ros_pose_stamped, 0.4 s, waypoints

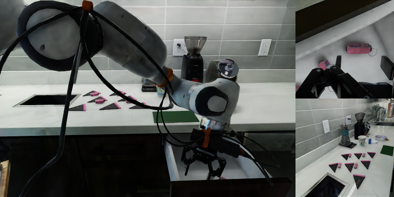R 636 -189 -115, -37 -6 -93, -50 85 15, 69. Camera 261 -426 351, 53 76 -38, 82 -58 0
pose: {position: {x: 0.6361, y: -0.1891, z: -0.1152}, orientation: {x: 0.270, y: -0.944, z: -0.024, w: 0.187}}
gripper: {position: 0.0686}

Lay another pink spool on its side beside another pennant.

pose: {position: {x: 0.6214, y: -0.1948, z: -0.1412}, orientation: {x: 0.274, y: -0.943, z: -0.023, w: 0.187}}
gripper: {position: 0.0679}
